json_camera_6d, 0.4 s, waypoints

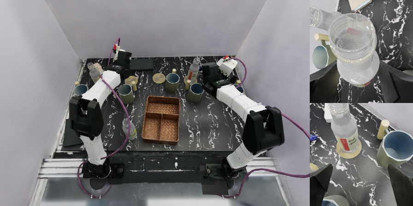R 360 -129 850, 68 -39 63, 69 61 -38, 90. L -249 -160 875, -55 -29 78, 82 2 58, 59. Camera 853, -1 -50 -86
{"right": {"position": [0.360, -0.129, 0.850], "rotation": [0.239, -0.689, -0.684, 0.695, 0.613, -0.375], "gripper": 0.090}, "left": {"position": [-0.249, -0.160, 0.875], "rotation": [0.185, -0.957, -0.223, 0.815, 0.023, 0.579], "gripper": 0.059}}

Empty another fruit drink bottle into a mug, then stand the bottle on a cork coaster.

{"right": {"position": [0.360, -0.129, 0.850], "rotation": [0.239, -0.689, -0.684, 0.694, 0.614, -0.375], "gripper": 0.091}, "left": {"position": [-0.196, -0.229, 0.892], "rotation": [0.092, -0.828, -0.553, 0.945, -0.102, 0.310], "gripper": 0.018}}
